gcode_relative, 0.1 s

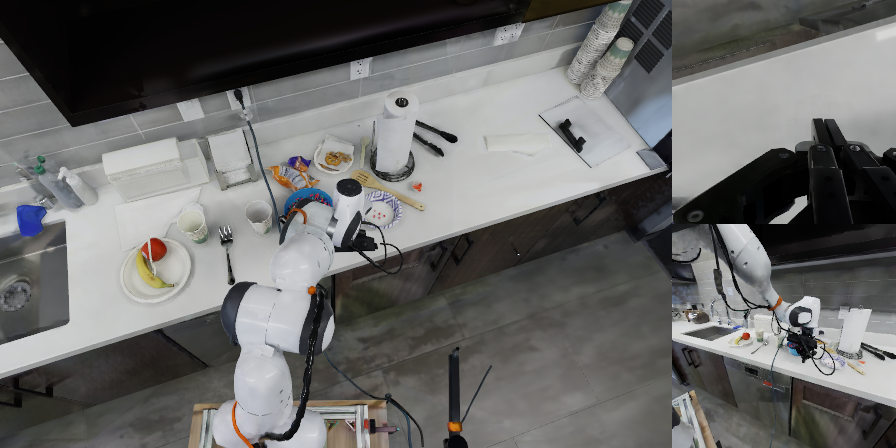R 558 -187 53, -3 0 -100, -2 100 0, 4. Camera -52 -147 1360, 47 -1 -88, -1 -100 0

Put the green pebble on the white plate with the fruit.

G91 G1 X-6.7 Y12.5 Z2.9 A0.0 B0.2 C1.5 S0.0
